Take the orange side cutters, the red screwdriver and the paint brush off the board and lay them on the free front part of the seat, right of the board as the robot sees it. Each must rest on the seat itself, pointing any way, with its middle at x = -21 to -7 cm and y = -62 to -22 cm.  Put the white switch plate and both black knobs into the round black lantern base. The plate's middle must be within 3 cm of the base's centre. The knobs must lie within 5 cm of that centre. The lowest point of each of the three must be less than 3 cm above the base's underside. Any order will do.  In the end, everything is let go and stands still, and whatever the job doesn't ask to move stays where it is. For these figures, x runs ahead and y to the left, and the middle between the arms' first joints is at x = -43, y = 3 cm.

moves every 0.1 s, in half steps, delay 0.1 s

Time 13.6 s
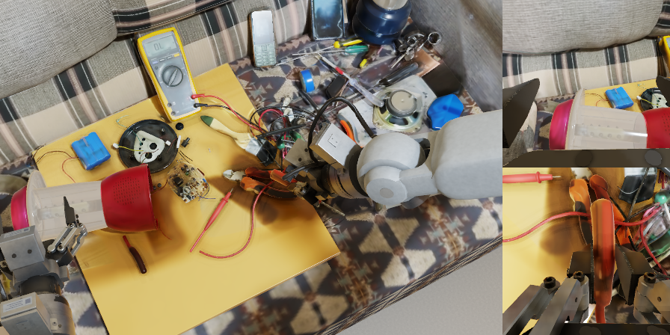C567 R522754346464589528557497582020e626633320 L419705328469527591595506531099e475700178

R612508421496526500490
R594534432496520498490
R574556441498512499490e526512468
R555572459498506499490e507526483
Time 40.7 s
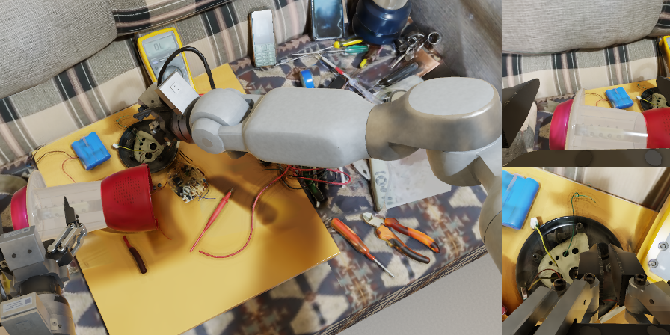C567 R449759385454580537560498580011e564657328 L419705328469527591595506531099e475700178

R489492508
R495492504
R495492502
R495492502
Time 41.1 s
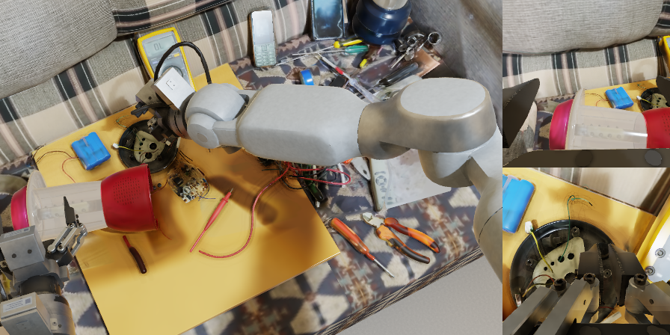C567 R448759386454581537560497580011e562656328 L419705328469527591595506531099e475700178

R493492501
R496494500
R496496500
R497496501
hold
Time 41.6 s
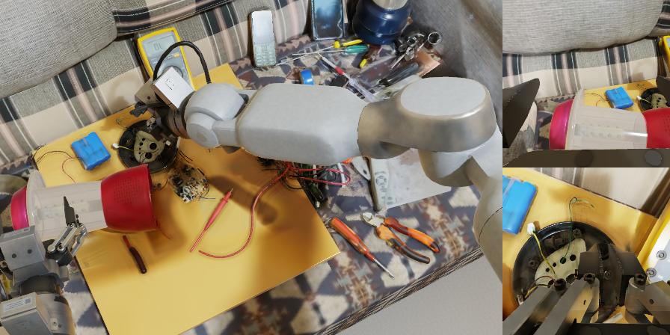C567 R448758386454580537560497580011e562656328 L419705328469527591595506531099e475700178

hold
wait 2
R499520502
R498538504
R504548497
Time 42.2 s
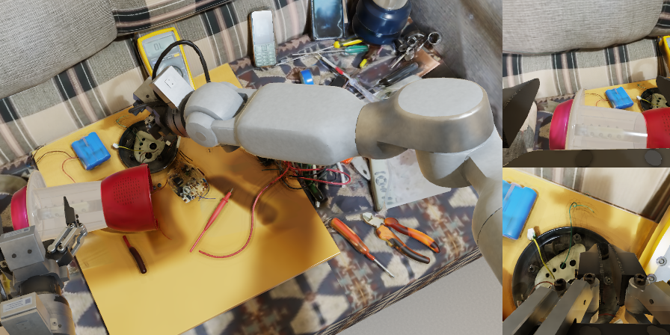C567 R446760386452580538560498580011e561657328 L419705328469527591595506531099e475700178

R508544497
R507526499498502499514
R504512500498502499508
R501506498498500499506
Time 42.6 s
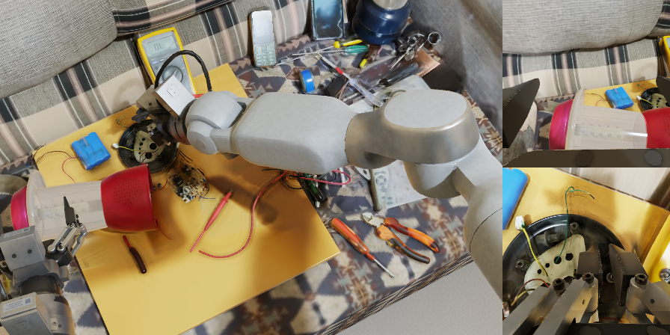C567 R447765386453580538560498580018e558659326 L419705328469527591595506531099e475700178

R500504496
R501504498
hold
hold
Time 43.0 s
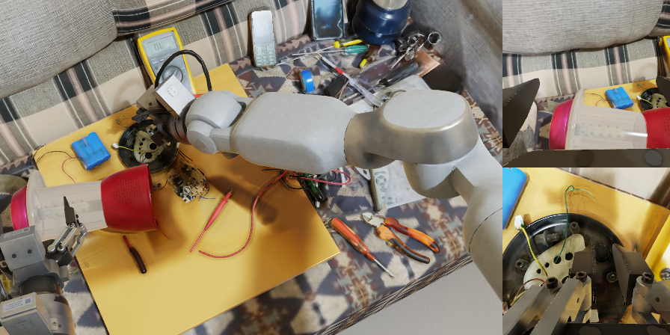C567 R447765386453580537560498580018e558659326 L419705328469527591595506531099e475700178

hold
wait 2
R501482498
R501462498
R518448500500498500513
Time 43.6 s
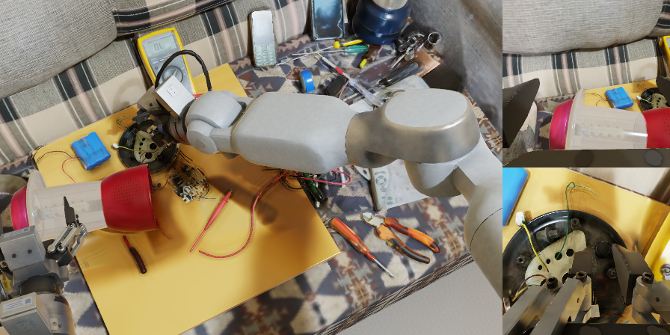C567 R448763386454581537560498580018e561658327 L419705328469527591595506531099e475700178

R535448498499498497513
R576470493497496494509
R600484485493492492500
R624494484492492489500
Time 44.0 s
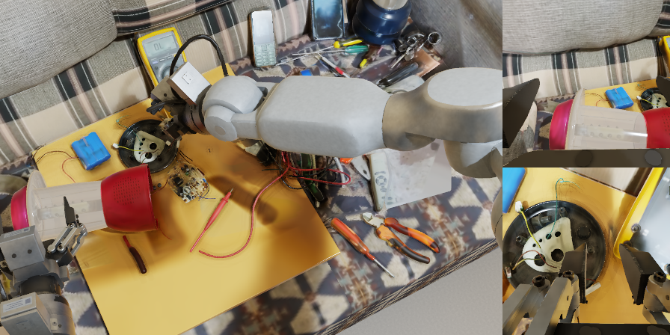C567 R463757384457584533558498581030e575652331 L419705328469527591595506531099e475700178

R625492482492492489500
R607492481493492492500
R595494487495494493500
R563496488497494494500e537458506
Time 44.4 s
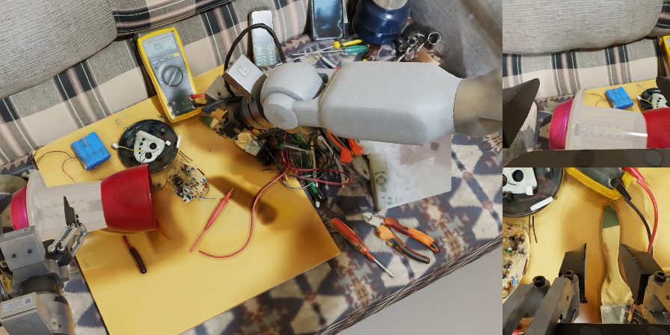C567 R487757381462589526554498584030e591646332 L419705328469527591595506531099e475700178

R538496493497496496500e518462509
R515496497
R508498502
hold
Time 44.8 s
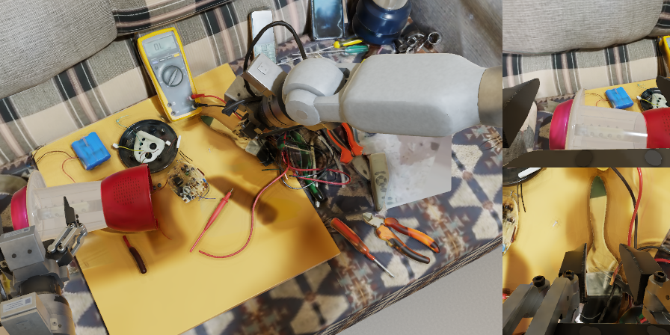C567 R492756380463590525553498585030e595642333 L419705328469527591595506531099e475700178

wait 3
R494516503
R486532509
R483552511
R480562517
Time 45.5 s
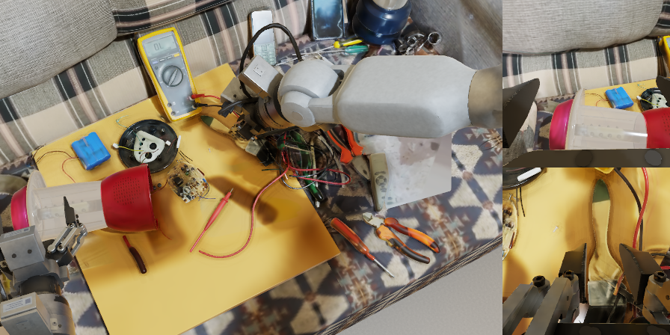C567 R488761382462589525552499585030e591644333 L419705328469527591595506531099e475700178

R488548514e453514503
R498532512e469504504
R502514513501500498476
R502504505501502498476
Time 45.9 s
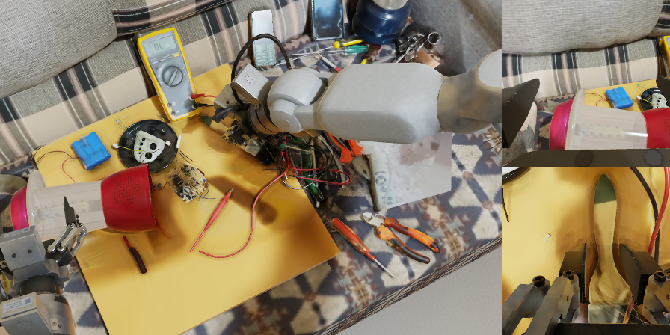C567 R486768383463589524552499585023e584646333 L419705328469527591595506531099e475700178

R501500503500502500485
R498500499500500500487
R500500500500500500487
R500500500500500500487
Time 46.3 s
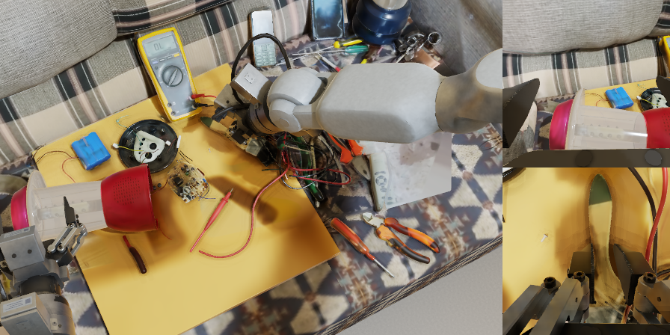C567 R486768384463590525553498585020e584646333 L419705328469527591595506531099e475700178

hold
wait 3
R500496500503500504490
R500490500505500507490
R498492483503500506490
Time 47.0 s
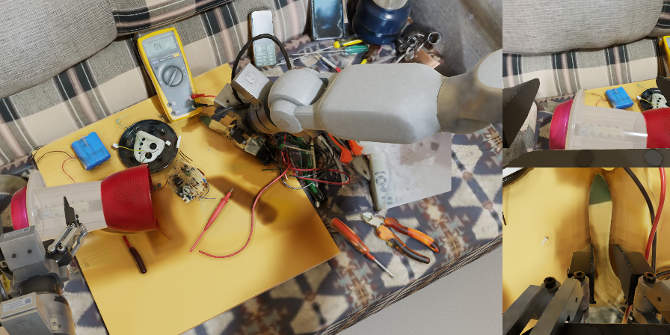C567 R486767384461588527553498585020e585646333 L419705328469527591595506531099e475700178

R491496466
R480490447
R479484441
R485460451496498498490
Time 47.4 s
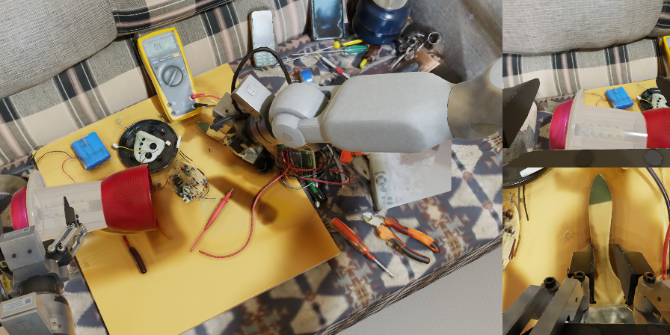C567 R484765377460587528553498585020e589645333 L419705328469527591595506531099e475700178

R492438464496498495490
R490438488499500497490
R489456490498500499490e498464512
R497482492e494474511
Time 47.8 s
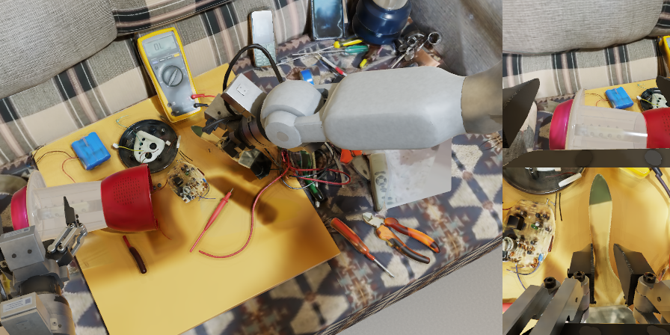C567 R483755371462589525553499584020e591642334 L419705328469527591595506531099e475700178

R502494501
R502502496
hold
hold
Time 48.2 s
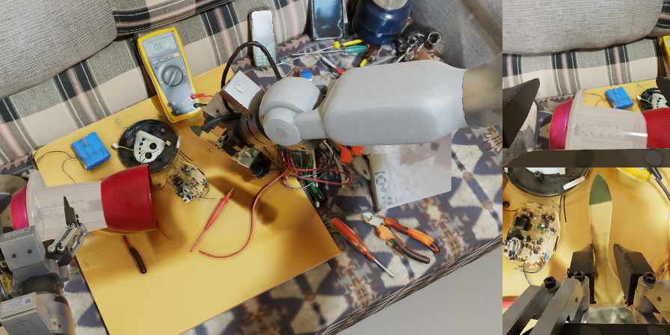C567 R483754371463589525553499585020e591639335 L419705328469527591595506531099e475700178

hold
hold
R521500495500496500490
R540500489500492500490
R585502479501488498490
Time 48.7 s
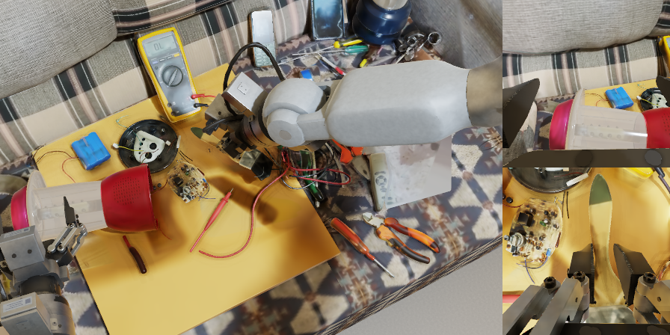C567 R487754370462589524551498586020e596637334 L419705328469527591595506531099e475700178

R613502469501484498490
R630504462498482499490
R630502460498480499490
R631502460498480499490
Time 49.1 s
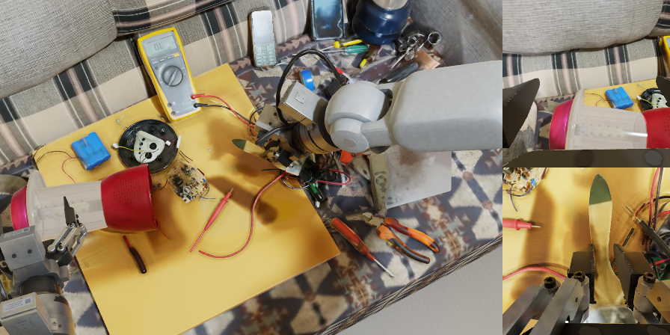C567 R511755364459589519538498592020e613631328 L419705328469527591595506531099e475700178

R630502460498480499490
R633502461498482499490
R633502461498482499490
R632502463500482500490
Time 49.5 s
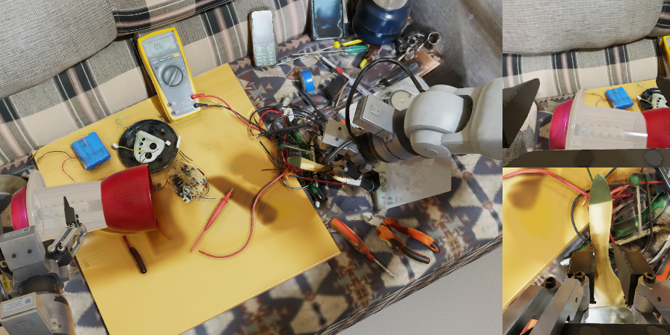C567 R539755355457589512524498597020e631623318 L419705328469527591595506531099e475700178

R631502465500482500490
R634502464499482497490
R637502468499482497490
R636502469501482498490
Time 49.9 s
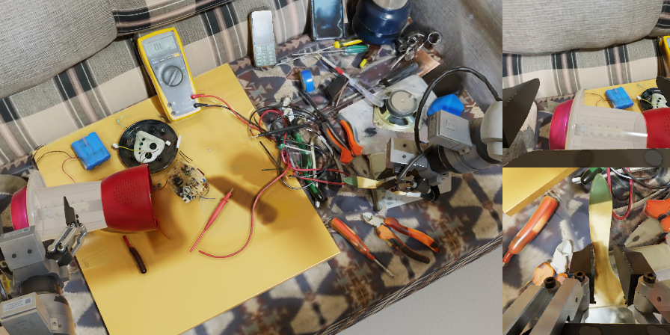C567 R565754347455589505509499600020e643618305 L419705328469527591595506531099e475700178

R637506470501484498490
R617528475499488497490
R599554480499492497490
R570572483
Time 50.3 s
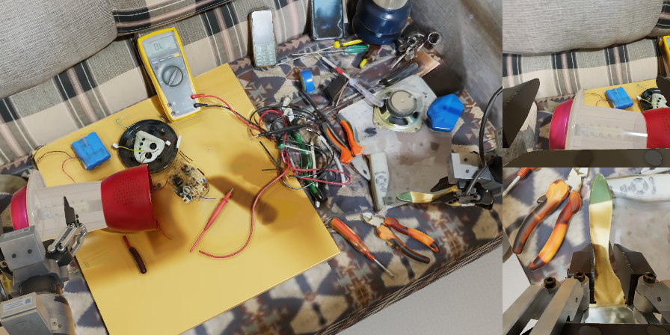C567 R587759342454589501498498600020e647617300 L419705328469527591595506531099e475700178

R553582489
R529562492e479534527
R521542495e490526511
R511518501501500498518
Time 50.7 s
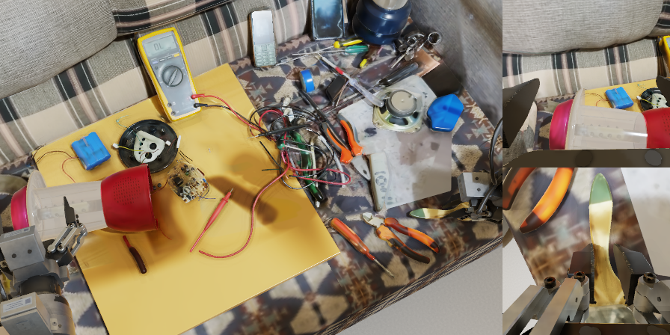C567 R594771339455589500498499600020e643621305 L419705328469527591595506531099e475700178

R503506504500500500518
R503500504500500500514
hold
hold
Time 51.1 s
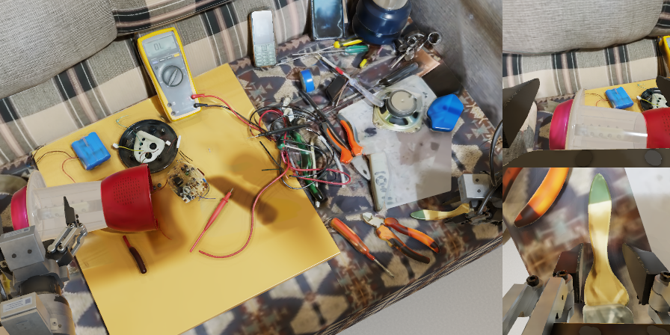C567 R594772340455589500498498600036e643623305 L419705328469527591595506531099e475700178

hold
hold
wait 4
R501486498
R501472498
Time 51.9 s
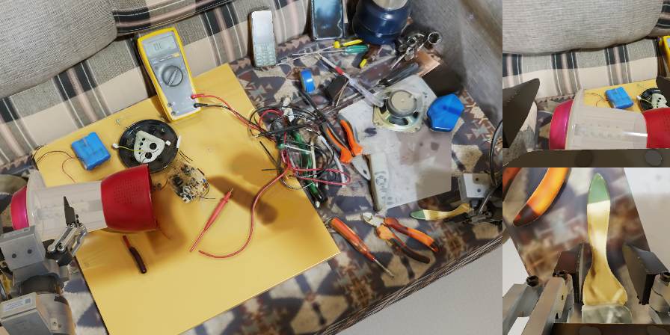C567 R595771340456590500498499600036e644621303 L419705328469527591595506531099e475700178

R501438503
R503412504
R510412507
R512424504
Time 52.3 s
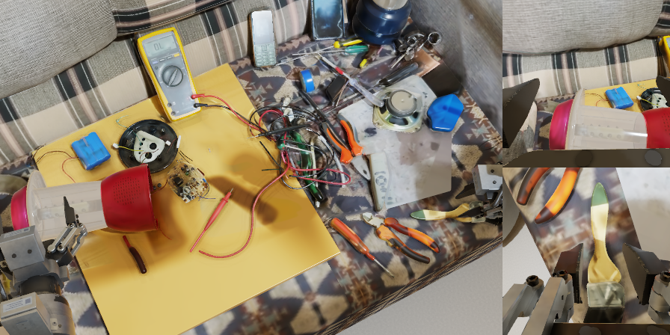C567 R598757339456590500498499600036e650615295 L419705328469527591595506531099e475700178

R507448504
R503466504
R496484503
R498494504
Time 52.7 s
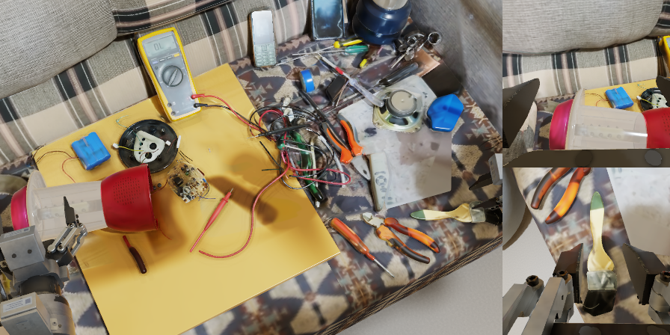C567 R600750340456590500498499600036e653612288 L419705328469527591595506531099e475700178

R496498503
R496498503
R496498503
R496498503
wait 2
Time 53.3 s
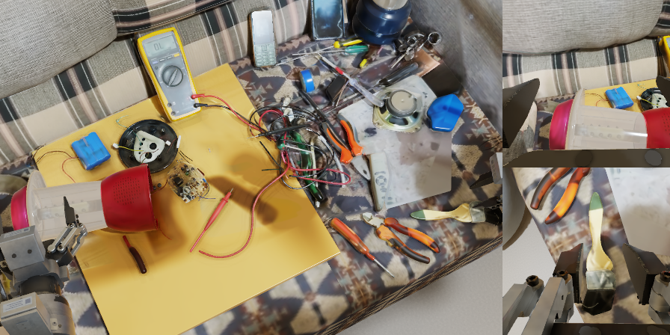C567 R600750340456590500498498600036e654612288 L419705328469527591595506531099e475700178

hold
hold
hold
hold
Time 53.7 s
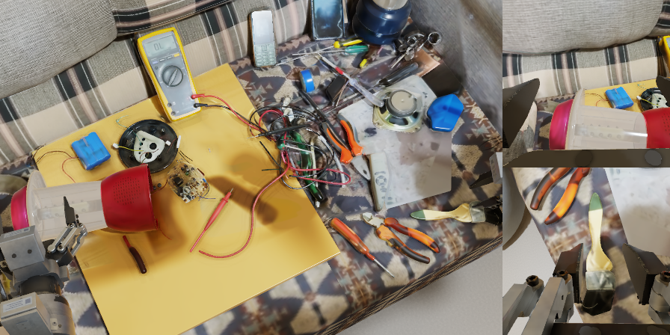C567 R600750340456590500498498600036e654612288 L419705328469527591595506531099e475700178

hold
hold
hold
hold
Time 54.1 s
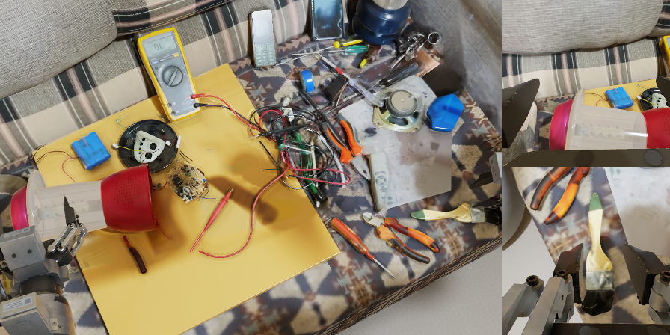C567 R600750340456590500498498600036e654612288 L419705328469527591595506531099e475700178

hold
hold
hold
hold
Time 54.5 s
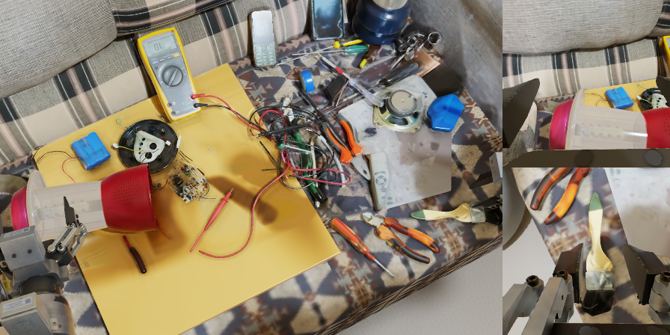C567 R600750340456590500498498600036e654612288 L419705328469527591595506531099e475700178

done
